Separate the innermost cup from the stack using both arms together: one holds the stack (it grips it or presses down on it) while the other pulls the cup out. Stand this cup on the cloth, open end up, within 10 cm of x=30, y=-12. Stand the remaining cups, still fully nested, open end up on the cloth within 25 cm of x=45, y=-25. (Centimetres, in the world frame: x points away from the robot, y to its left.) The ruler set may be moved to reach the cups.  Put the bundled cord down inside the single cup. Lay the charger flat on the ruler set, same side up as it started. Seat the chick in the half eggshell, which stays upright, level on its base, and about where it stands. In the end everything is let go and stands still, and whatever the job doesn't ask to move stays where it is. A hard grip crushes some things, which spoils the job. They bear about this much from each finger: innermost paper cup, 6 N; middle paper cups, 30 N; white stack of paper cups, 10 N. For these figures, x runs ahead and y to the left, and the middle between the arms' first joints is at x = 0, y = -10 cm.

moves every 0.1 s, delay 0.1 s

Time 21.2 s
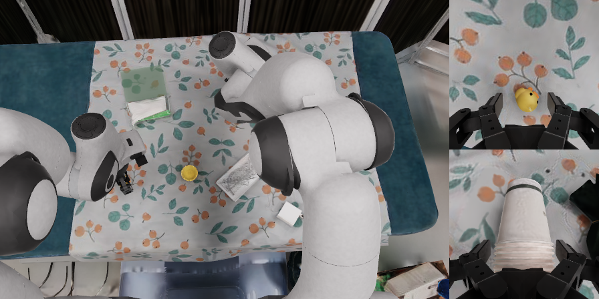C568 R528762416530592525564500423085e540636312 L435765340500600499545499411060e426608280

R501498498 L500497499
R501498498 L500497499
R501498498 L500497499
R501498498 L500497499
R501498498 L500497499
R500498498500500500483 L500497499501499500460
R500498498500500500483 L500497498501499500460
R500498498500500500484 L500498498500500500460
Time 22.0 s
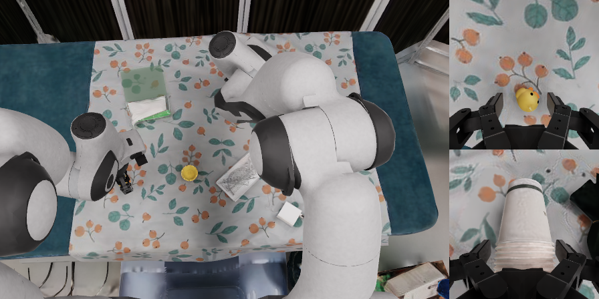C568 R528762416530592525564500423071e540636312 L435764340500600500545500411045e426607279

R501498498 L500499497500500500460
R501499497 L504486496500500500471
R501499497 L509472497500500500477
R501499497 L513460497499499500477
R501499497 L525460498499495499477
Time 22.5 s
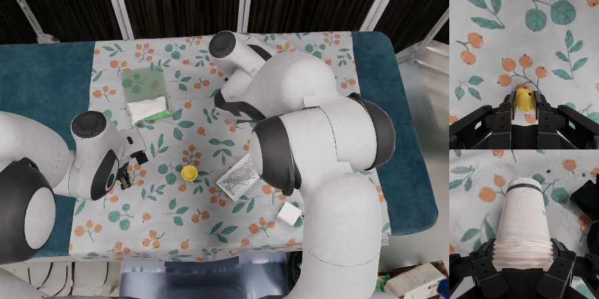C568 R528762416530592525564500423069e540636312 L436759341499600500545501411023e427606275

R501499498 L534465499499492499490
R500499498 L536476498499491499490
L542488499498489499490
L545497501498487498490
L549501504498485498490
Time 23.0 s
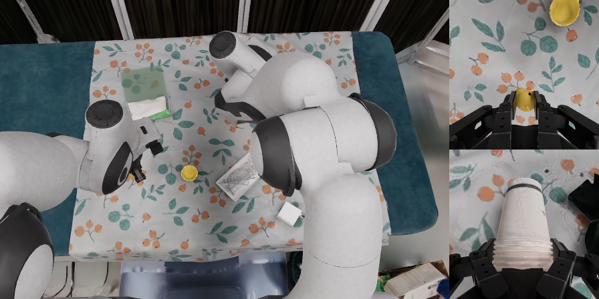C568 R529761415530592524564500423069e540635311 L449749341499600502554503416023e430602265

L537503505497489498490
L539504507497489498490
L542507509496488499490
L546508510496487499490
L539510509496490499490
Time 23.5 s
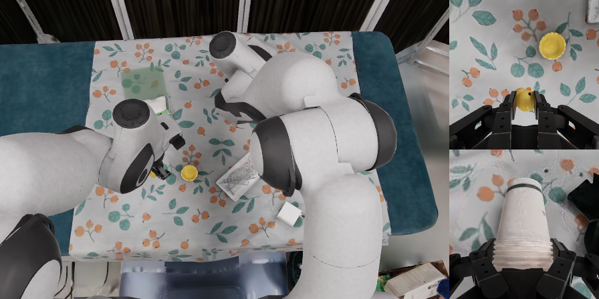C568 R529761415530592524564500423069e540635311 L462747342499600503567503426023e433603265

L536510509496491499490
L530511508496492499490
L526510508496493500490
L524509508497494500490
L522509507497495500490
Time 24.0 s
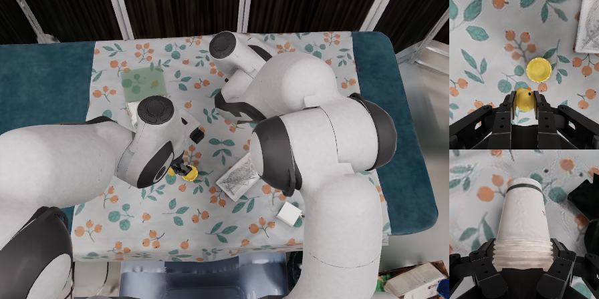C568 R529761415530592524564500423069e540635311 L472748343500600503575502433023e435604269

L520508507497496500490
L517508506496497500490
L516508506496497500490
L516509506497497500490
L516509506497497500490
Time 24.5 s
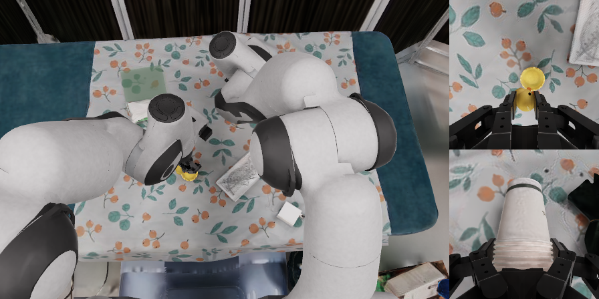C568 R528761415530592525564500423069e540635311 L477748344500600503578502437023e436605270

L514509505497498500490
L511509505497499500490
L508509504497500500490
L506509504497500500490
L506508504497500500490
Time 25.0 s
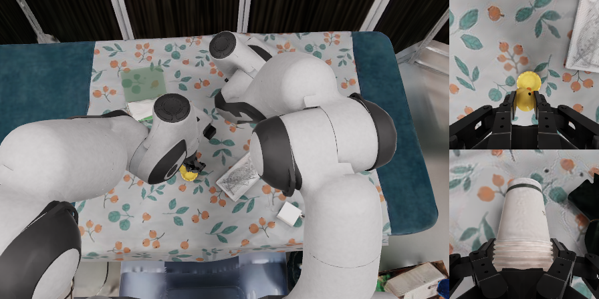C568 R528761415530592525564500423069e540635311 L479748344500600503579502438023e437605271

L506508504497500500490
L506508504497500500490
L504506504
L502504503
hold
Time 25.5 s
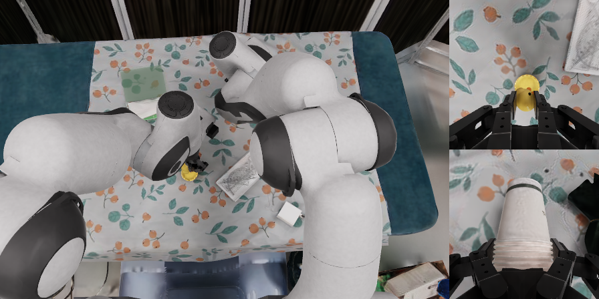C568 R528761415530592525564500423069e540635311 L481750345500600500578500438023e437606275

L498498500
L497497499
L497497499
L498497499
L498497498
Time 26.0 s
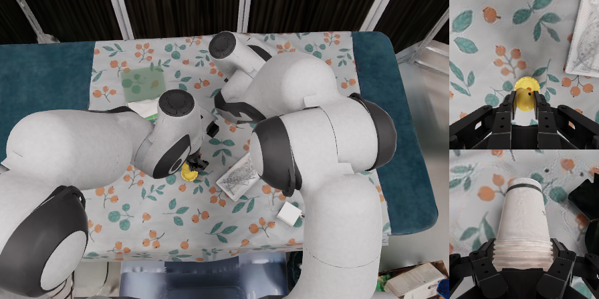C568 R528761415530592525564500423069e540635311 L481751346500600499579499438023e437607276

L498497498
L498497498
L498497498
L498497498
L498498498
L498499498
L498500497
L499500497
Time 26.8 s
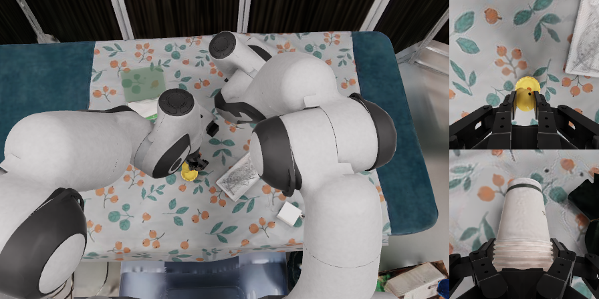C568 R528761415530592525564500423069e540635311 L480750346500600500579500438023e437606275

L499500498
L500500500
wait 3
R499488500497502506500 L502508499
R499475500495505513500 L502516498
R493468498493507520500 L503522498
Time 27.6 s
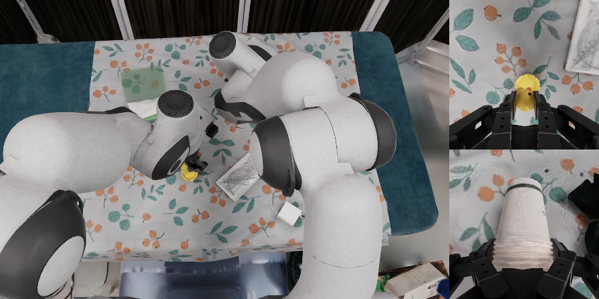C568 R528761415528593523563501422069e542634311 L480750345499600500578500438023e437607275

R489462496491507523500 L504527500
R484464492490508524500 L504531501
R478469488489508525500 L504533503
R472474485489507526500 L504527504
R469477485489506527500 L505520504
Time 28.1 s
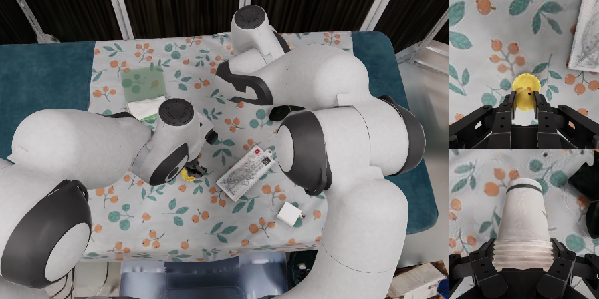C568 R523752415502599513550510414069e551631309 L479757343499600500578500437023e438608279

R471479486490506527500 L505513505
R473479487490506527500 L506509506
R475481489490506527500 L505507506
R476483490490506528500 L504506506
R477486492490506529500 L503504505
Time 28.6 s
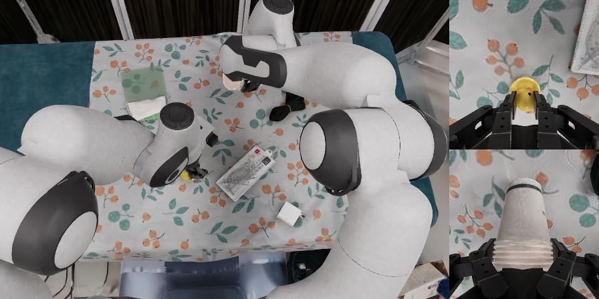C568 R515746411474596503536513408069e560631308 L480760344500600500578500438023e439610282

R477488494491506530500 L501503503
R479489496492506530500 L500501501500500500514
R481489498492506530500 L500500500500500500514
R483488500493506529500 L500483499500500500514
R484487502494505527500 L500468499500500500508
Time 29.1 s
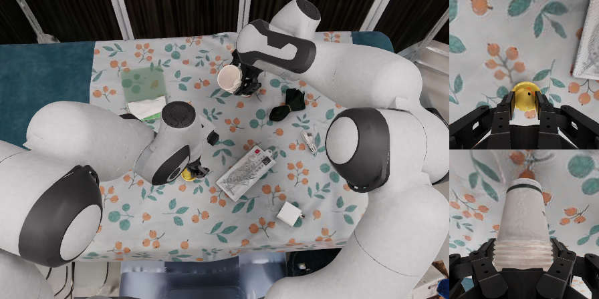C568 R511746408447585498521510403069e569635309 L481761345500600500579500438036e439610282

R485486503495504525500 L499455499
R484484503496504526500 L500445502499498500488
R483483503496504527500 L500441505499497500488
R485482503497504524500 L499449505499497500488
R487483504498504524500 L502458513498495499500
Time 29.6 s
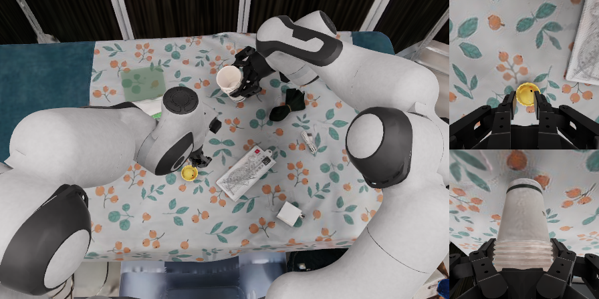C568 R509746407430571496510505401069e577641310 L482746350499600502581502441024e438607276

R487482504498504524500 L506467520497492498500
R487482504499503522500 L507474521497491498500
R489484505500502519500 L510477526496489498500
R490486506501501516500 L512479530496488498500
R490487506502501514500 L513482529496488497500
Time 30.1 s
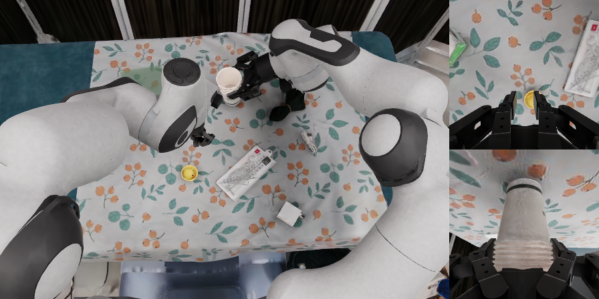C568 R508747407420560497504501400069e583646311 L484735360499600503587502450024e437606274

R490488506502500513500 L514483532496488497500
R491490506503500511500 L515483534495487497500
R492492506503499510500 L514484531495488497500
R491492506504499509500 L516482533495488497500
R491492506504499509500 L517482534496487497500
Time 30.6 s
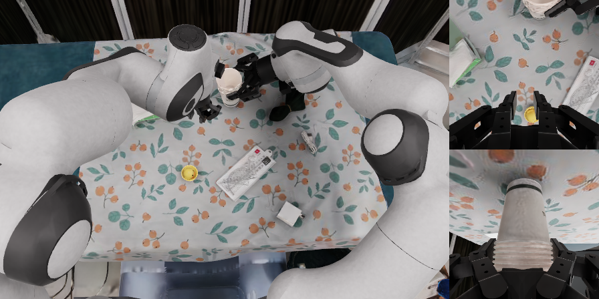C568 R508748407418557497503499400069e584648312 L488729374501600503593501464024e438609280

R491492505504499509500 L517483531496488497500
R491492505504499509500 L518485533496488497500
R491491505504499509500 L519488536496487497500
R491491505504499508500 L519490532496488497500
R492491505503500507500 L520495535496488497500
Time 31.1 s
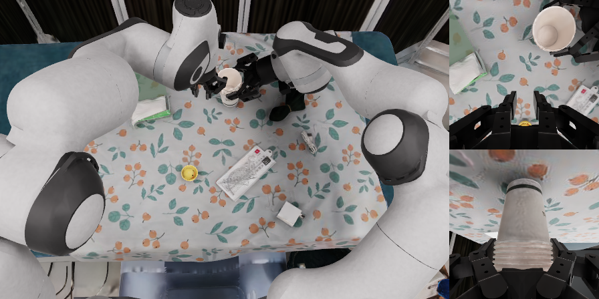C568 R507748407417555497503500400069e584649312 L491724387502600503598499478024e440613287

R495491504502500505500 L520498535496488497500
R499491502501500503500 L519499534496489497500
R502492501 L515499523496492498500
R503493500 L514498519496493498500
R502496499 L513497516496494498500
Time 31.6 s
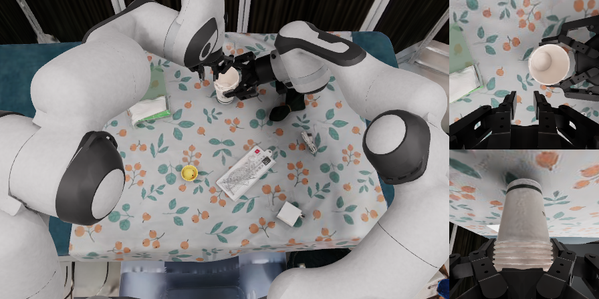C568 R505747409413550499503503400069e585652312 L495725401503600503600497493024e443622297

R501499497 L512495514497494498500
R500500497 L511495513497495498500
R500500497 L510495510497496498500
R500500497 L509494508497497498500
R500500497 L508494506497497497500
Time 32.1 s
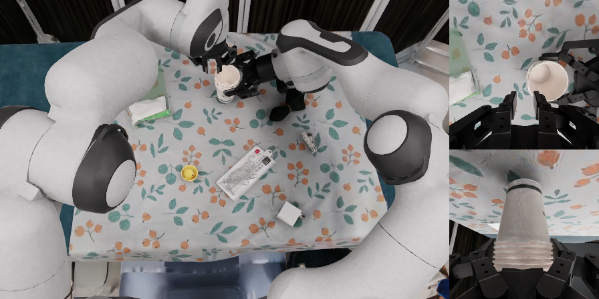C568 R506746409413549499503503400069e586652312 L497726407503600503600497500024e445627302

R500500497 L508494505497497497500
R500500497 L508494505497497497500
R500500497 L508493503496498498500
R500501497 L507493500496499498500
R500501498 L507492498497499498500
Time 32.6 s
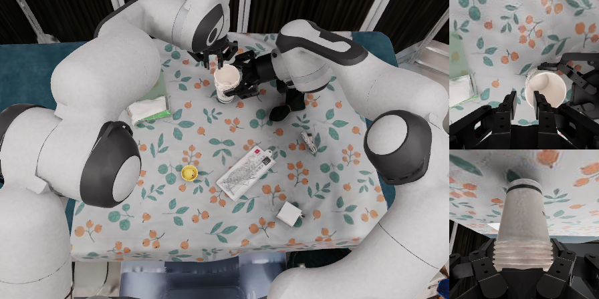C568 R505746409413550499503503400069e586651312 L498726410503600503600497503024e446629304

R501502499 L506492496497500497500
R501502500 L505492495497500497500
R501502501 L505492495497500497500
R500502501 L505492495497500498500
L503494496
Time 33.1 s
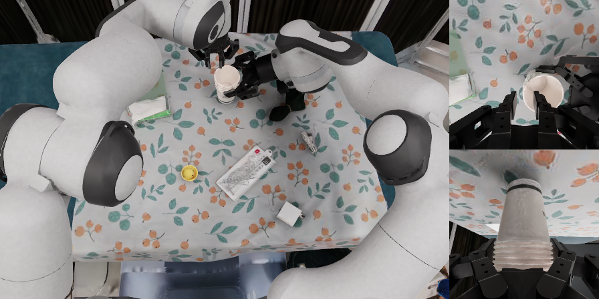C568 R506746408414551498504502400069e585650312 L499725410504600501600496504024e447630305

L502496497
L500499498
hold
hold
hold
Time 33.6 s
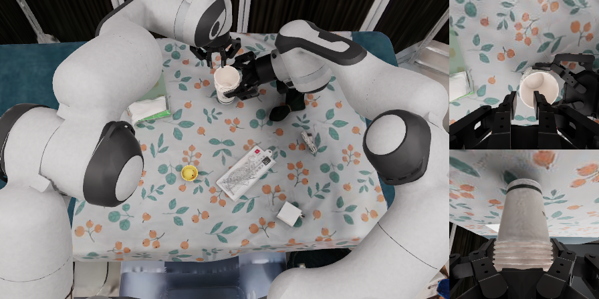C568 R505746408414551498504502400069e585650312 L500724409505600500600495504024e447630305

hold
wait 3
L498508496
L497516493
L497516493
L499518496
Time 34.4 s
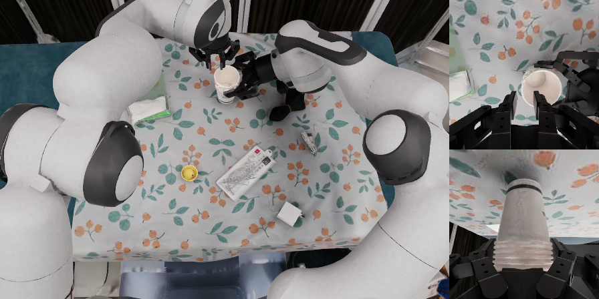C568 R506746408414551498503502400069e585650312 L499727408504600498600496503024e447630305

L500517499
L501516501
L502513502
L503512503
L503512503
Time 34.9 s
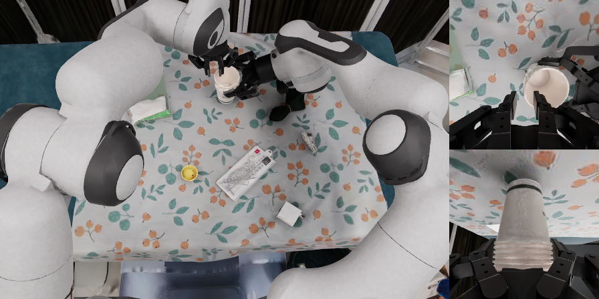C568 R505746408414551498503502400069e585650312 L498731407504600498600496503024e447631305

L503513504
L503514503
L503514503
L503511503
L503507503
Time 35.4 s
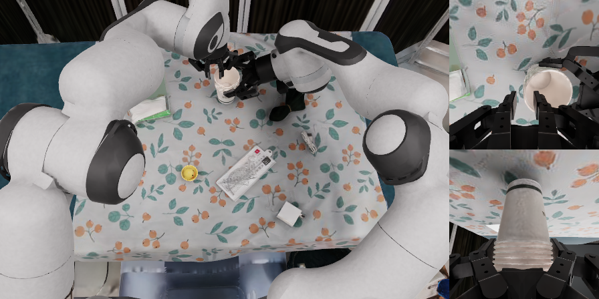C568 R505746408414551498503502400069e585650312 L499735407504600498600496504024e447632306

L503505503
L503503504
L502503503
L501503501
L501502501
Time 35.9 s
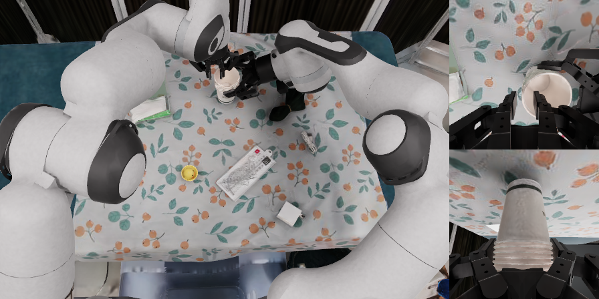C568 R505746408414551498503502400069e585650312 L499736407505600499600495503024e447632306

hold
hold
hold
hold
L500499500500500499489
L500499500500500499489
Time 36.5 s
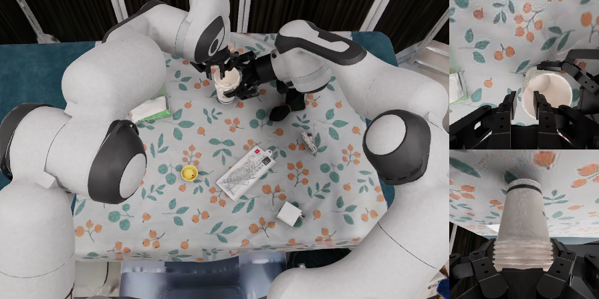C568 R505746408414551498503502400069e585650312 L499736408505600500600495503024e447632306

L500499500500500500490
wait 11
R500502501 L499492500
R500504501 L499485500
R500505500 L499470500
R500507500 L499458499
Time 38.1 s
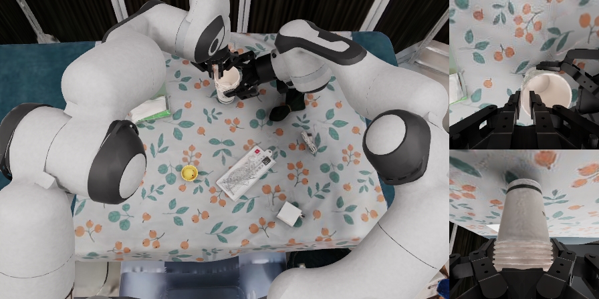C568 R506746408414551499503502400069e585650312 L500735408505600500600495503013e447632306

R500508500 L499453499
R500507500 L500462499
R500506500 L500469499
R500505500 L501476499
R500505499 L502480499
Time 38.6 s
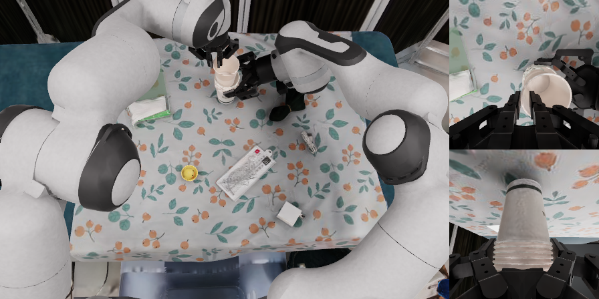C568 R505747409414550499503502400069e585651312 L499721408504600501600496503013e446627302

R500504499 L502481500
R500504499 L503482499
R500503500 L503484499
L503485499
L503486499
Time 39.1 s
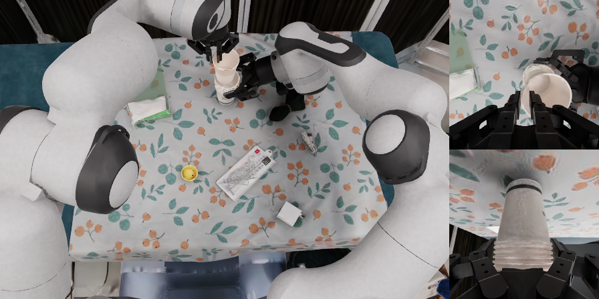C568 R505748408414550499502501400069e585652312 L498716408504600501600496503013e446626301

L503486499
L503487499
L503490498
L503492498
L503494498
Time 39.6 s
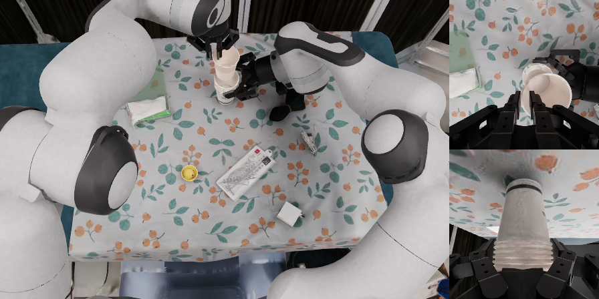C568 R505748409414550499503502400069e585652313 L498713408504600501600496503013e446626301

L503495498
L503495498
L503495498
L503496499
L502497499
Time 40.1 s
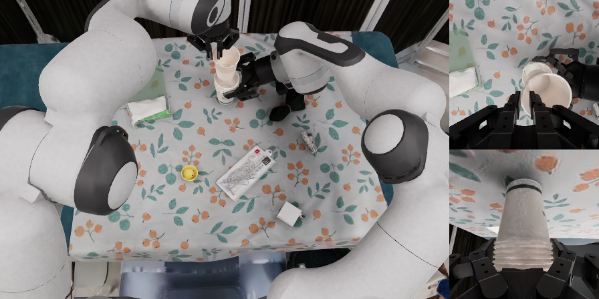C568 R505748409414550499503502400069e585652313 L499712408505600500600495503013e446626301

L502499500
hold
hold
hold
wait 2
R501500499500499500516 L497500486
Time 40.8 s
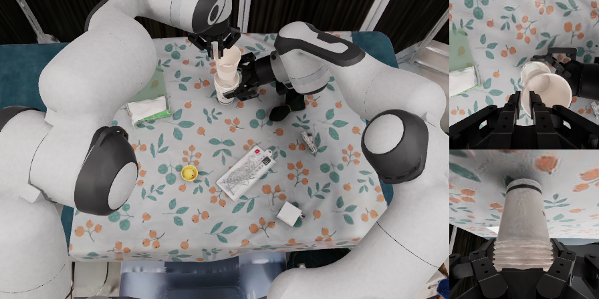C568 R505748409414550499503502400069e585652313 L499711408505600500600495503013e446625300

R501500499500499500516 L493500471
R501499499500500500516 L490499457
R513492499 L487499447
R526484499 L485499443
R538477498 L484501441
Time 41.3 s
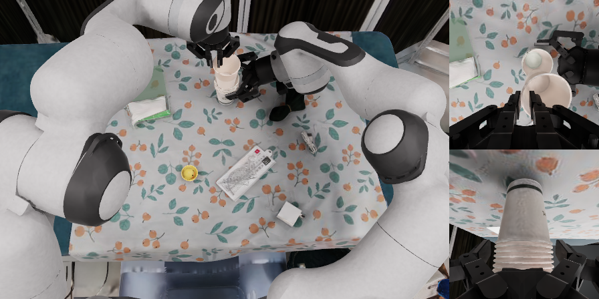C568 R507748409414551499503503400085e586651312 L498711397505600498600495503013e444619294

R535477495 L487502454
R532479483498500496500 L487506454
R526481471497502493500 L488509454
R522483460495503490500 L488512450
R519486448493505486500 L487514447
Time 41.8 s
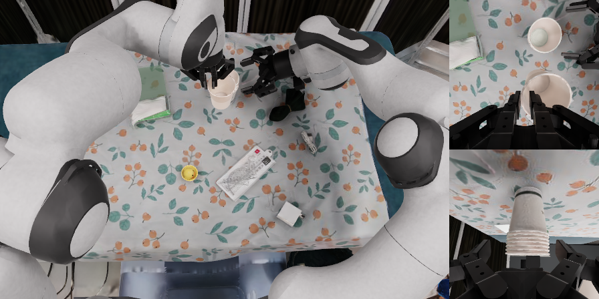C568 R518742408415552501501503400085e588646307 L495713382505600497600495502013e441611282

R519488441492507484500 L486515445
R517489437491509482500 L486516445
R512490448493508487500 L489511458502498499500
R512491448493510487500 L489511459503498499500
R514492447493511486500 L489512458503498499500
